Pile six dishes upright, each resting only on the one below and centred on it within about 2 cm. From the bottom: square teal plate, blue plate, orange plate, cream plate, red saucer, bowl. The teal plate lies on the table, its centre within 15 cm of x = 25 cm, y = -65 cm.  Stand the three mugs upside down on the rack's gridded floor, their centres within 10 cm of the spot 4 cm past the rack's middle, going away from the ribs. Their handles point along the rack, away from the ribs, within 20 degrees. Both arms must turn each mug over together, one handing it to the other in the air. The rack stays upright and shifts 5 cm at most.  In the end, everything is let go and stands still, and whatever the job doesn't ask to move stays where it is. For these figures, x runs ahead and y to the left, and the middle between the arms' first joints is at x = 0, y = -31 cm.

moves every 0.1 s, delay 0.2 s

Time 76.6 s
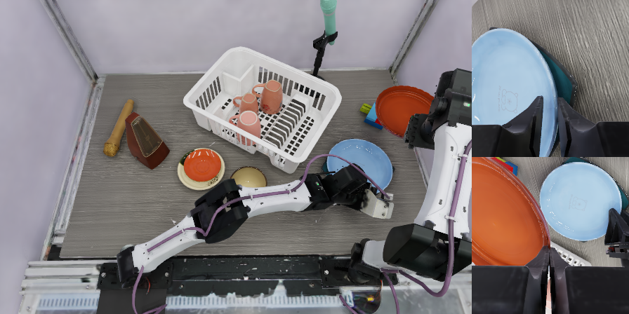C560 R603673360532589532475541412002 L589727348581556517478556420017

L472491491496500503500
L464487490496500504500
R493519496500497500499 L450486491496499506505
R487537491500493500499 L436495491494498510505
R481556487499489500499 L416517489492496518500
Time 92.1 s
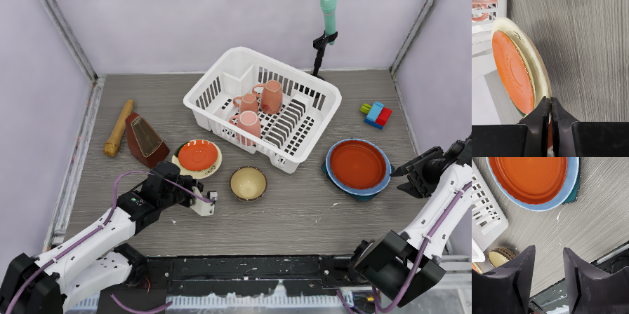C560 R598689340496589546548542423032 L463715355548566557483571432004

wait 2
L511483489499504500497
L522465479499509500497
L530448469499512500497
L530442465499513500497
L525450465497511503497
L522462466494509507497
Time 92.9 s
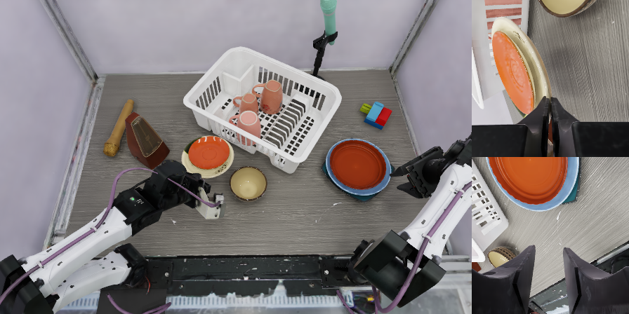C560 R598689340496589546548542423032 L473701350557562554478575437004

L527474477493508509497
L534481489493508510497
L542491505494509510497
L549496516496511509497
L556499521497514507497
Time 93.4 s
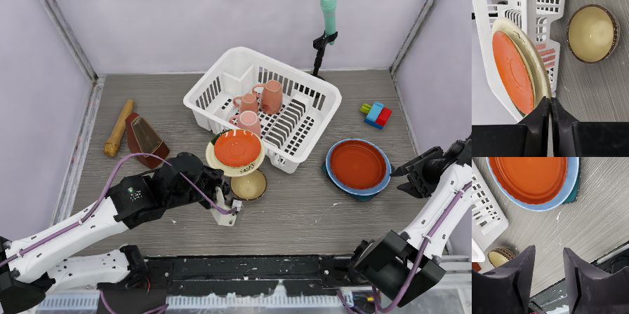C560 R598689340496589546548542423032 L490679342567561543469575442004

L561500521498518505497
L564498520499521504497
L565496520500522502497
L566496519501523501497
L564499518500523502497
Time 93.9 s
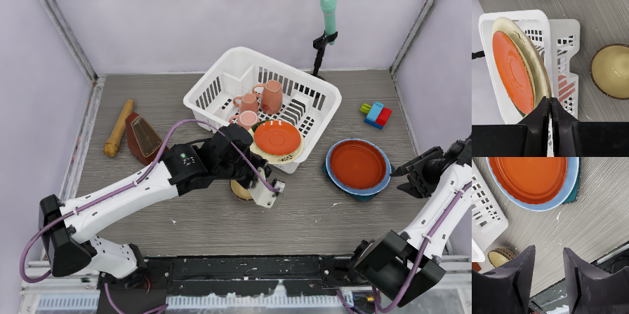C560 R598689340496589546548542423032 L518676351570565529455572446004

L563505514499522503497
L561509511498521504497
L558516507498519504497
L555521505497517505497
L553530500497514505497
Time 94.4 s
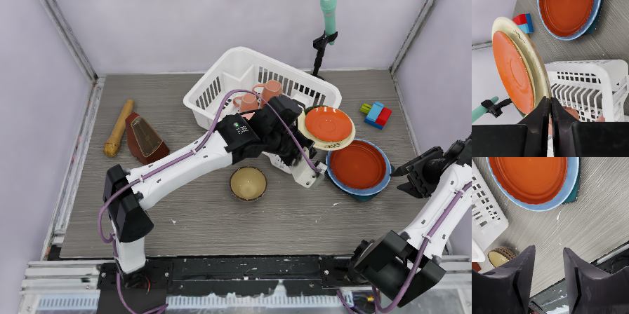C560 R598689340496589546548542423032 L543674360576563517448574458004

L553537494496512505497
L548550487496506506497
L544559485495501506497
L534567485495494505497
L529566490497487503497
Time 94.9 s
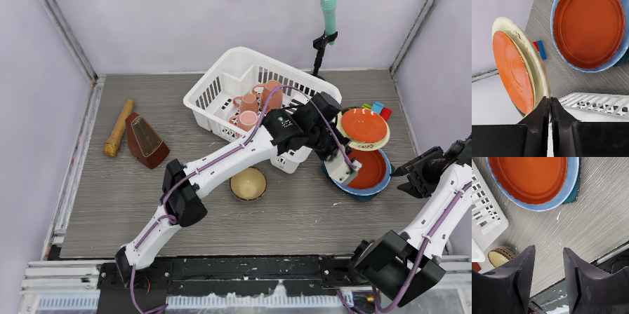C560 R598689340496589546548542423032 L567684364577564510443574464004

L521560496499482500497
L517556500500480499497
L510541504500484498497
L504526507500489499497
L499514508500493499497
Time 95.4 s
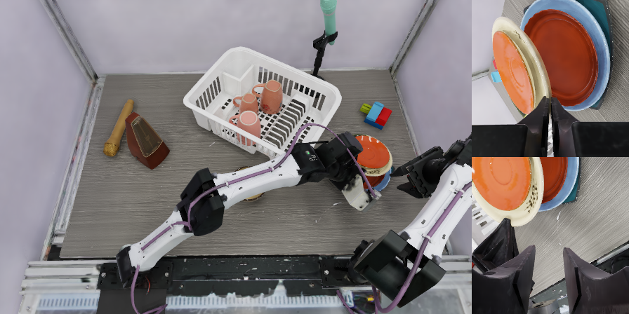C560 R598689340496589546548542423032 L577707357572567517445570455004

L497506508500496500497
L496507506
L495510504
L494510504
L495509503
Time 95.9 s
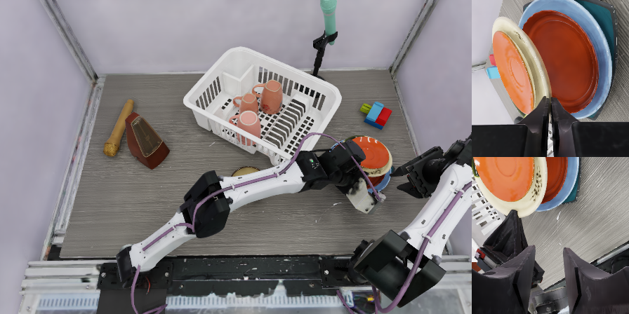C560 R598689340496589546548542423032 L579709358572565522450572452004

L495508503
L497505501
L498503501
L499502501
hold
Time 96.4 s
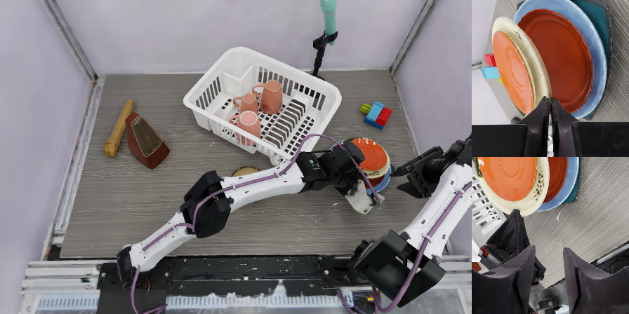C560 R598689340496589546548542423032 L578711357571567522448571452004

hold
L500509503
L501518505
L502527505
L503534505
L503534503
L504530501
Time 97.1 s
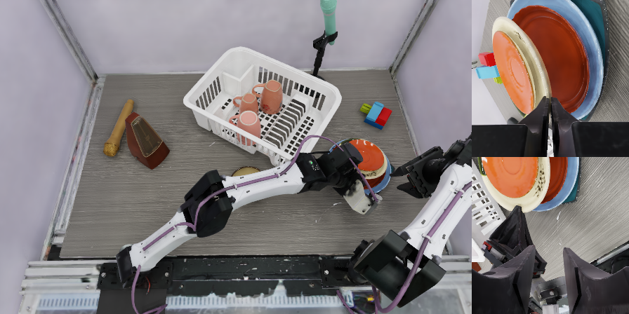C560 R598689340496589546548542423032 L578716359570568522448570451004

L506521501501501497497
L506515501501501496497
L504513500
L502512499
L501510499499501501514
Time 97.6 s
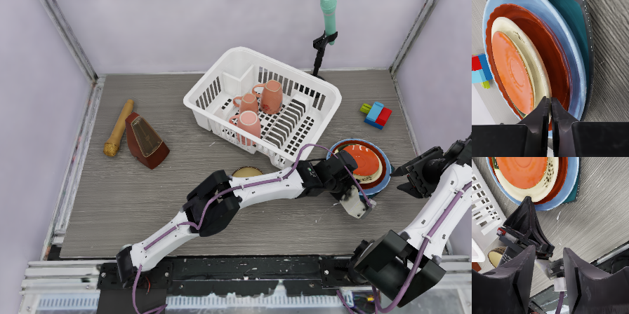C560 R598689340496589546548542423032 L578724360571567523449571451004

L500509499499501501509
L500508499499501502507
L498510498498501503500
L491505496498500504500
L485498494498501504500
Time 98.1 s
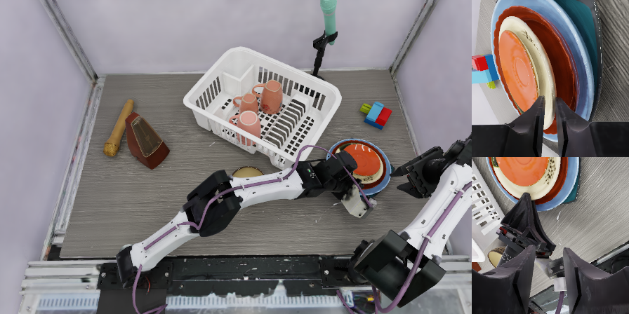C560 R598689340496589546548542423032 L580724360573564524451573452013

L476488491498500504500
L467477487497500504500
L458452481494498502500
L451440474491495502500
L439439468485490503500
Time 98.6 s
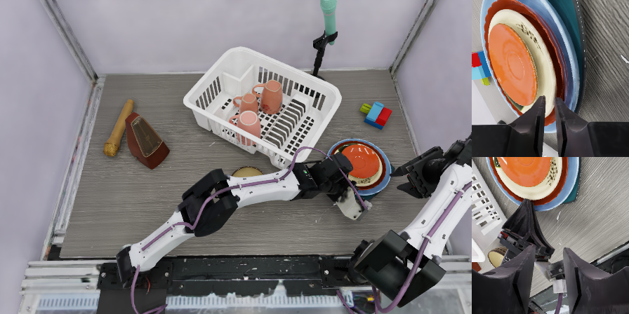C560 R598689340496589546548542423032 L575722359572565524450572452012

L428449463480487506500
L414466472477483508500
L405480482476480509500
R478503502499484498500 L400494498477477509500
R456506503498469495500 L397502514478475508500
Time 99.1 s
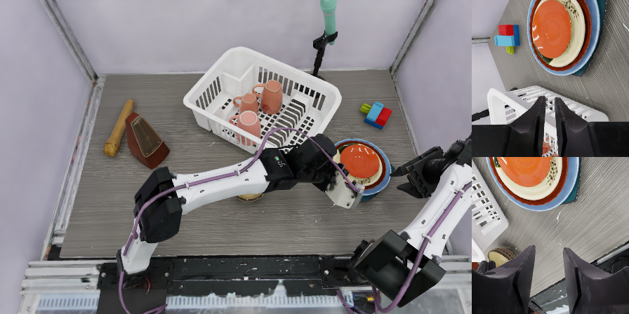C560 R598689340496589546548542423032 L554688351575560527465571438012

R437509502499455494500 L398509524480473508500
R433509498502451492500 L400514527481472509500
R437509494505452492500 L403517526481472510500
R438509494508452493500 L404518525480472511500
R440510497512452494500 L404519523479471511500
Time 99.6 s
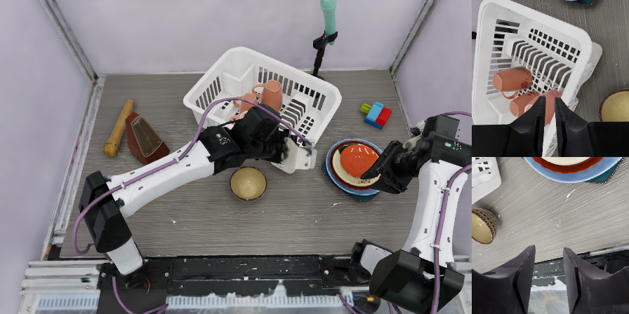C560 R578692341479590539578539451032 L523679365566562542490563423012

R440510499515452495500 L404518521478471510500
R440509502518453495500 L406512519480472507500
R439508504521453495500 L409503518483474503500
R438508506524454494500 L413501514485477500500
R438509509525455493500 L419501510487479498500
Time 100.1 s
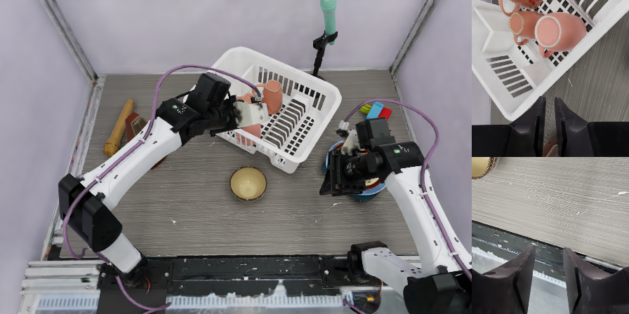C560 R551698336461588527592537514032 L488679384544571555520552417012

R436512512527457490500 L449504496488488497500
R433513514530458489500 L478506485489496498500
R432517516532461486500 L500508478489502498500
R432519518534463485500 L507509476489504499500
R438520521534469485500 L506508477490503499500
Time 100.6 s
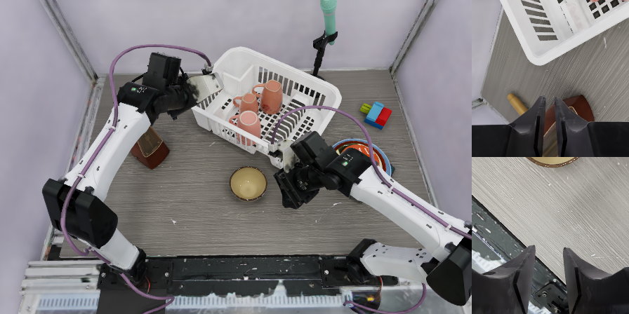C560 R526704333455587520566518573032 L462677395530572563542549424012

R441516524534473486500 L505508478490503499500
R457500525527483494500 L504508480491502500500
R471489524520492499500 L501507483492501500500
R484482521514498503500 L499506487494501501500
R489482517510500504500 L498505492496500501500
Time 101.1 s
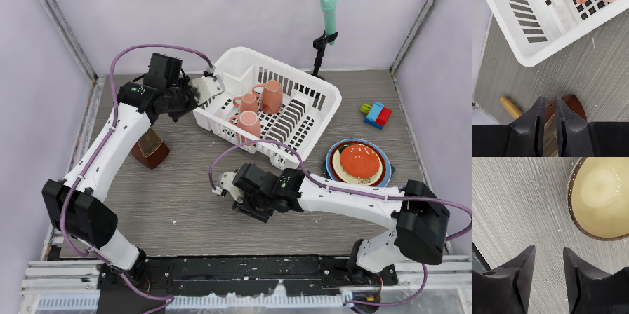C560 R508717333464590526532485594032 L464677392533574559541545420012

R490484514507500504500 L498504496
R491486512506500504500 L499502499
R491487509505500504500
R494492506504500502500
R498496503
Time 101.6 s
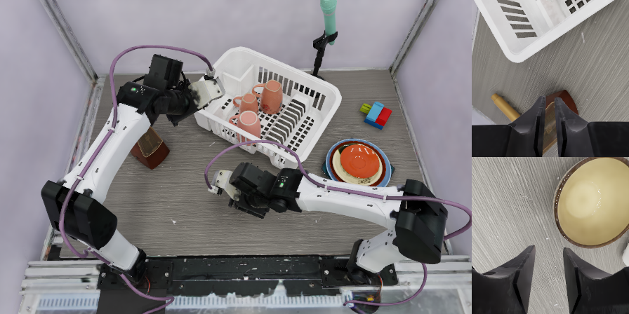C560 R505714337462586534531477592032 L463678388533577555540541418012

R500498501
hold
hold
hold
hold
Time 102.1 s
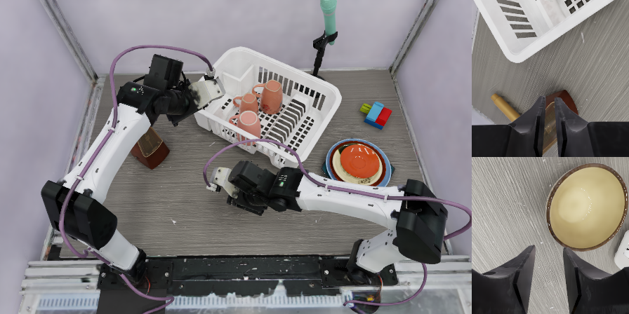C560 R504713338461585536531475592032 L464678388533577555540541418012

hold
R494506503
R488512507
R484518510
R483523511
R485523510
R486520510
R487520510
R488521509
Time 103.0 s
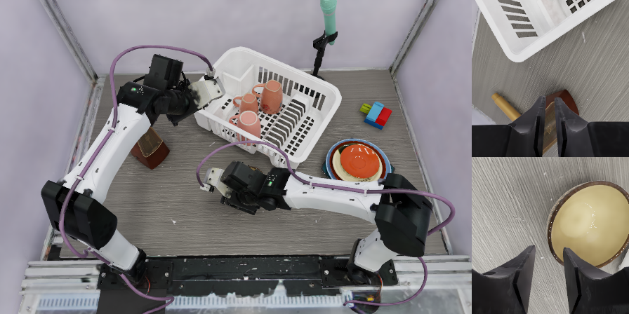C560 R499719341462585536531475592032 L463678389533577555540541418012

R492517506
R495512503
R498508500
R500507499
R501508499
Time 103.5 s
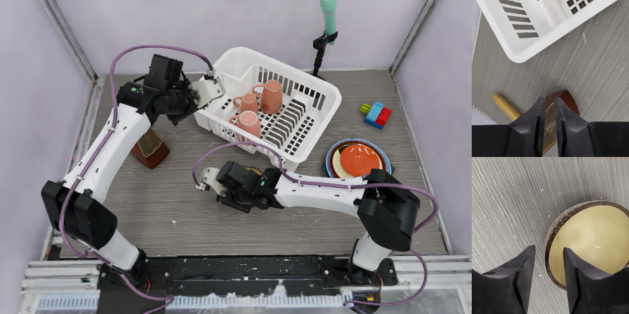C560 R496722343461584537532475591032 L464678389533576556540542419012

R501508498
R502508498
R502508498
R502506498
R502504498
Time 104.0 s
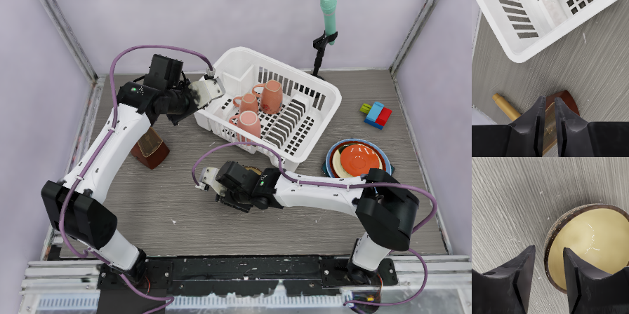C560 R496723344461584537532475591032 L463678389533576556540542419012

R502504498
R502503498
R502502499
hold
hold
